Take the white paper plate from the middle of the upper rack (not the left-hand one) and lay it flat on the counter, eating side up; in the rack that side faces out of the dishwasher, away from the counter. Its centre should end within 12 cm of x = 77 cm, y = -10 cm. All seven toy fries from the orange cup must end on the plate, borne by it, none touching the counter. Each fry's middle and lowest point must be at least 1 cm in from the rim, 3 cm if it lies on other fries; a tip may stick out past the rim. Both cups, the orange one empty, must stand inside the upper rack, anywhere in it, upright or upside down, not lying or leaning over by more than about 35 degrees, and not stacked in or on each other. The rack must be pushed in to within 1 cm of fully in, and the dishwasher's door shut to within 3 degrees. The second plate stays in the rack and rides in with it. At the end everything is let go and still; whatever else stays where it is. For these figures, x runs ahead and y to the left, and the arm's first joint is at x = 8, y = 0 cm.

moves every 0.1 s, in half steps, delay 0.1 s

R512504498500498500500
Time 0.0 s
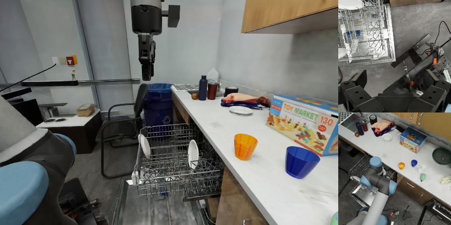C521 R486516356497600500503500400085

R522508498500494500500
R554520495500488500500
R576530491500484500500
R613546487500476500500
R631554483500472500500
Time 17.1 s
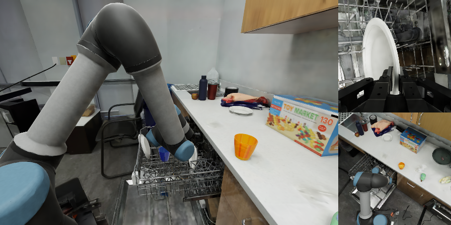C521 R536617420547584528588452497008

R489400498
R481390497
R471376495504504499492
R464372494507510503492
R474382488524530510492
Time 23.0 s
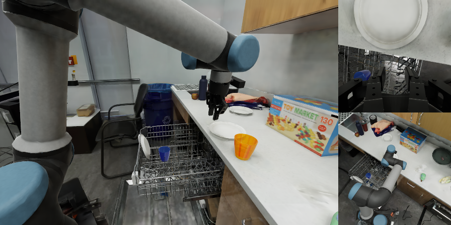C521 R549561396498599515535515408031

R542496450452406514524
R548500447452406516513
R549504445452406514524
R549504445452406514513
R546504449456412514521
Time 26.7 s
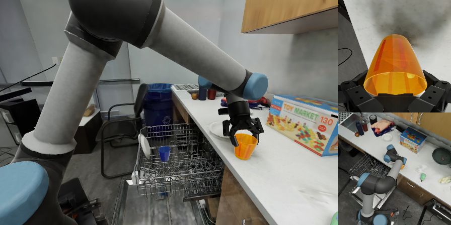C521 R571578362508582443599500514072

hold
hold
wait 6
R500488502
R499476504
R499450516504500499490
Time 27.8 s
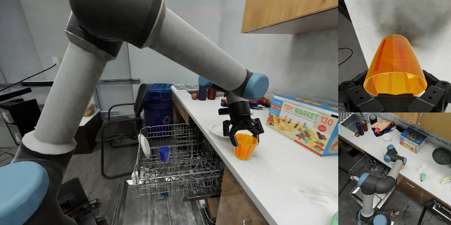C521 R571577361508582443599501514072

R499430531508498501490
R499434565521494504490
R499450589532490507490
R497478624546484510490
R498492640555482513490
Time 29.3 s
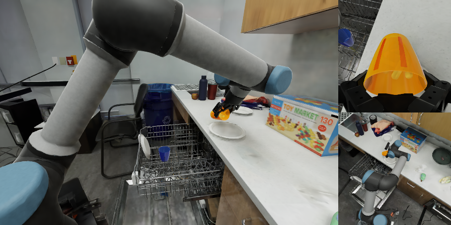C521 R568574425478585548591501540072

R500526502559500524490
R503518495550500522490
R503510493540500518490
R503506491533500515490
R503502493528500511490
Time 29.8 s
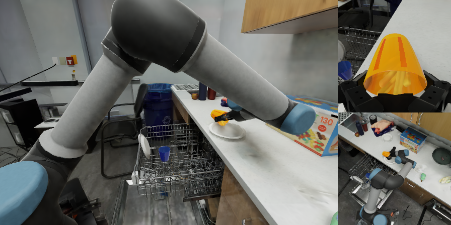C521 R568578426466554577591500540072

R503500491526500512490
R503498493522500510490
R503496493522500508490
R503494495522500508490
R503490495522500508490
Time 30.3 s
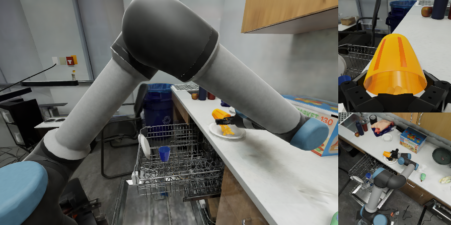C521 R569578424462535586591501540072

R504484497522500508490
R504478499522500508490
R501462504506498501490
R497448507491498493490
R487442508469498483490
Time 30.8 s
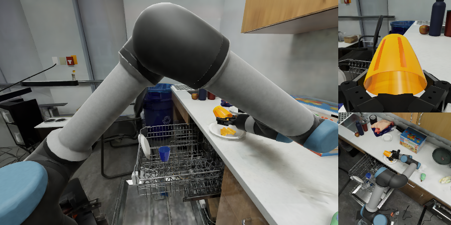C521 R569573424460522589591501541072

R481442509457498477490
R466464506440496468490
R456486504428496462490
R436504503415494456490
R426504505411496453490
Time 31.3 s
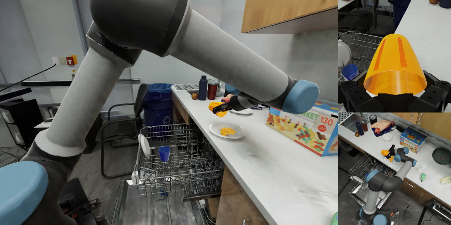C521 R563566425467564570590499543072

R410498507404494448490
R400494511401494446490
R403490513406494449490
R411488513415496454490
R429486512433496463490
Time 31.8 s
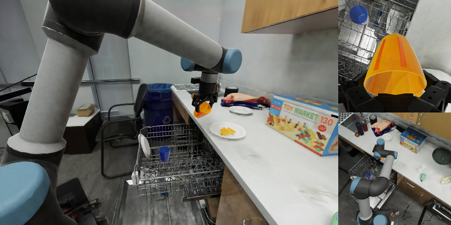C521 R543567426499600504588499548072

R441488510444496469490
R463492506464498480490
R473494507475498486490
R489496506489498494490
R495496505495498497490
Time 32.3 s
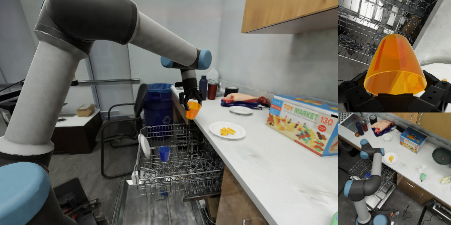C521 R533566427517594470587501550072

R501496504
R501496504
R500496502
R500496502
R500496502
R500496502
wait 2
R495508507498504498490
R490518512493506497490
R474550527483512493490
R464572539476518490490
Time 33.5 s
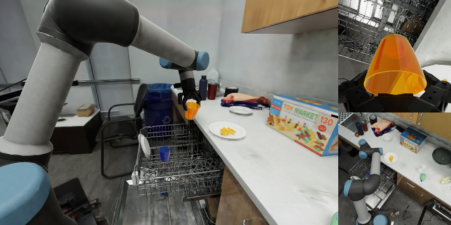C521 R532567428518593467587500548072

R452604553467524487490
R447620558465528488490
R454640551468524489490
R465644543474520490490
R482654525485510494490
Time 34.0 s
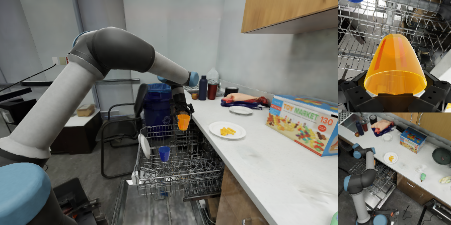C521 R521591440518580443595501531072

R491658516491506497490
R499656504
R498650502
R498638500
R498628498
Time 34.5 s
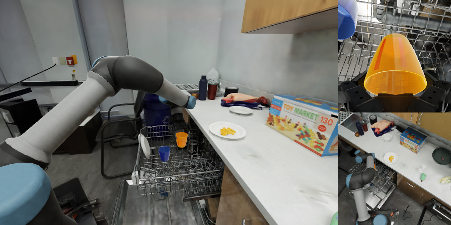C521 R520624443517577438596500528072

R497610496
R497594496
R497564496
R497544496
R498522498500500500514
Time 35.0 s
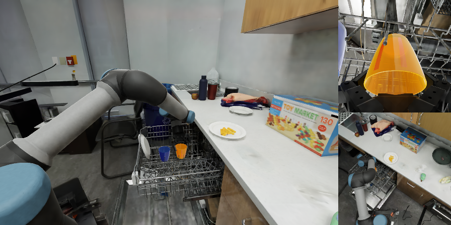C521 R520644443517577438596501528072

R498514498500500500513
R498508498500500502513
R497508496498500502510
R497508496
R499506496
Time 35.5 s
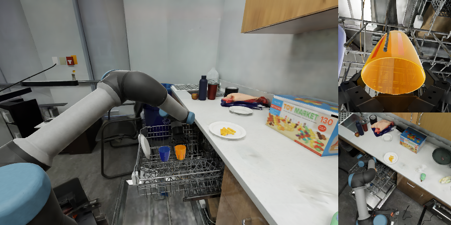C521 R520645443517577438596501528085

R500504498
hold
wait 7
R500486500
R500474500
R500436500
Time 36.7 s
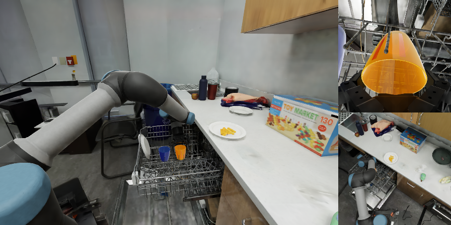C521 R520645443517576438596502528085

R498408502
R496372499
R493356495
R491338485502504498500
R492334479502506498500
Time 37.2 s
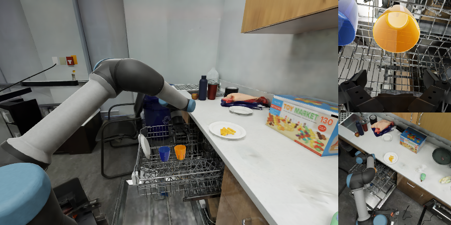C521 R519623442516576437596502527085

R506336464504518497500
R518340454506526499500
R538350441510540496500
R548356437510544496500
R569384429510552496491
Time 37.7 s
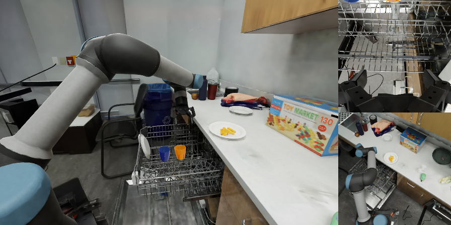C521 R521592434508578438599501513085

R578404426510554496491
R599442418511558494475
R607464417511558494483
R621486414511560496467
R621494414511560496481
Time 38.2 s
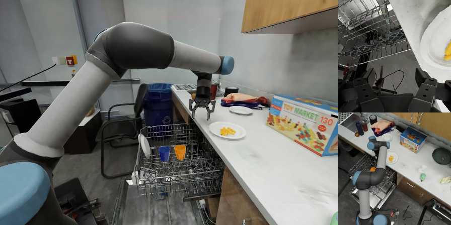C521 R542574415482583447594498466061

R608500422510554496472
R592500433508548497486
R564500457506532497486
R544500470504522497500
R518500487502508500500
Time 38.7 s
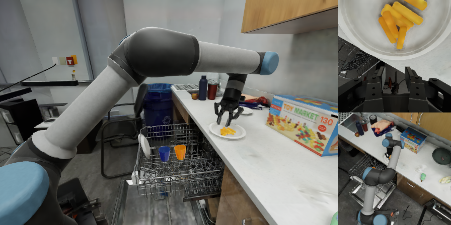C521 R563574401467586461576500435030

R507500495
hold
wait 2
R500510500500502500500
R500522502500504500500
R501542504500506500494
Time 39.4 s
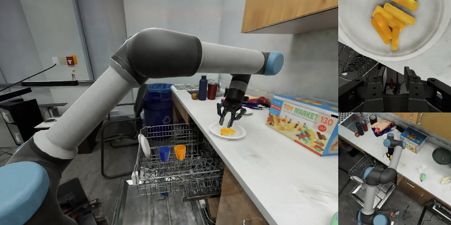C521 R565574400466586463574500433028

R501552504500508500494
R500552502500508500494
R500542500
R500532500
R500526500
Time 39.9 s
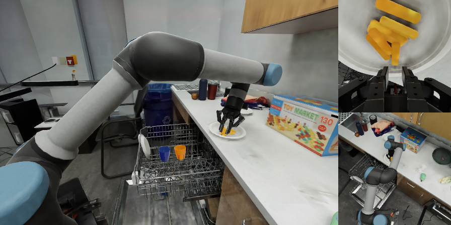C521 R565584400465587465571500429022

R500516498500500500478
R500508498500500500478
R498504498500500500478
R500500500500500500492
R500500498500500500492
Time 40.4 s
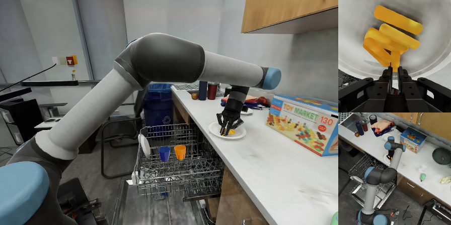C521 R565586400465587465571500429008

R500500498500500500492
hold
hold
hold
hold
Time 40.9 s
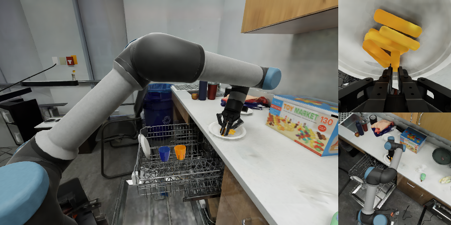C521 R565586400465587465571500429008

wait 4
R500492500
R500484502
R505478505
R510474510
R519482517
R524492522
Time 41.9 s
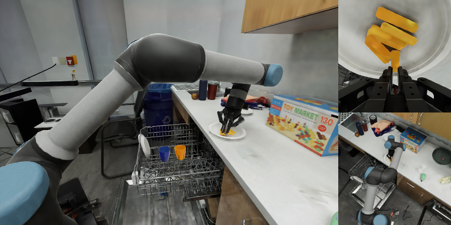C521 R566583401465587465571500429008

R520504521
R511508516
R502506510500500500514
R499502506500500500512
R499500504500500500512
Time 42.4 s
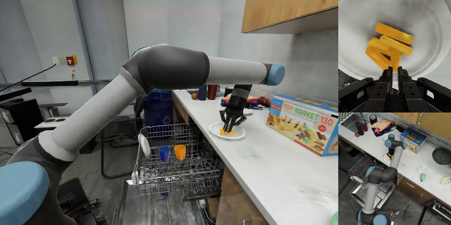C521 R570583403465587465571500429012

R499500504
R499500506
R499500504
hold
hold
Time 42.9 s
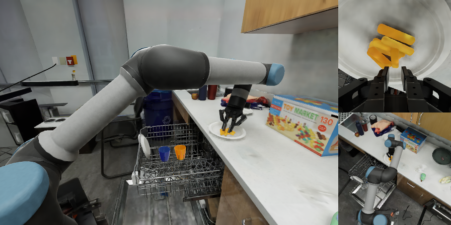C521 R569583404465587465571500429020

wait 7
R496488499
R494476499
R472454503503502493500
R454440506506504489500
R409446512512508474491
R381462518518510462491
R346486525522514452482
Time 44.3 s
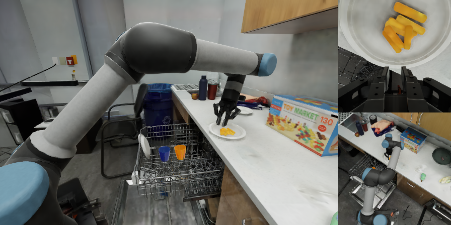C521 R559575405472591469568497427016

R338496528525516447491
R329518523526516449489
R331524521524514449500
R335536518522514454500
R336546516522514454500
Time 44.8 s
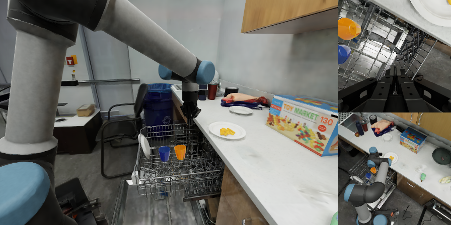C521 R522579411507599488556487418002

R338554514523514455500
R338556512521514456500
R336554514521514456499
R338554512521514456499
R338556512521512456499
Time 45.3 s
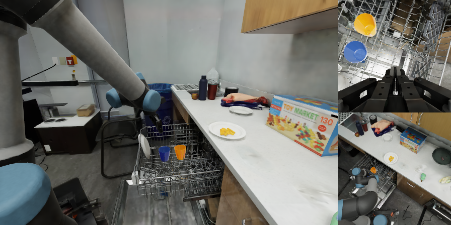C521 R485591415540592502541484410002

R338558512521514456499
R347564510521514456499
R359568506523516457499
R398584497525516459499
R428596492527518459499
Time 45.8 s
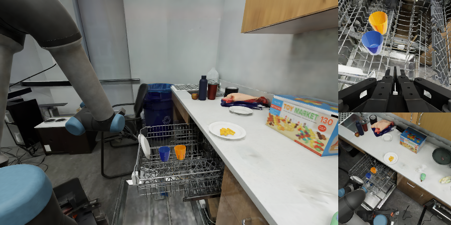C521 R451606418569572510526489404002

R476596492526518461499
R501586496524514463499
R524554500516508473499
R527532501507504483499
R518506501501502492499
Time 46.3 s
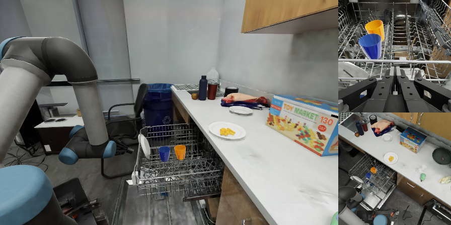C521 R447624417586550512514500401002

R510502500
R504496499
R502498500
R502498500
R504496499
R502498500
hold
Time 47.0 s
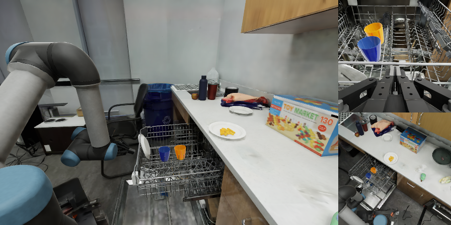C521 R449625417588547512514500401002

hold
hold
R510498500
R521498503
R525500502
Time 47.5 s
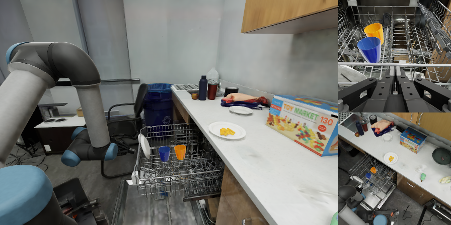C521 R450624417588547512514500401002

R520502501
R518502501
R521502503
R527504503
R531504505
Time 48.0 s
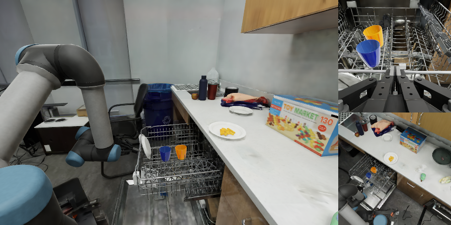C521 R455624418588547512514500401002

R544504507
R552504507
R569504510502500498499
R579504511
R596504514501500496499
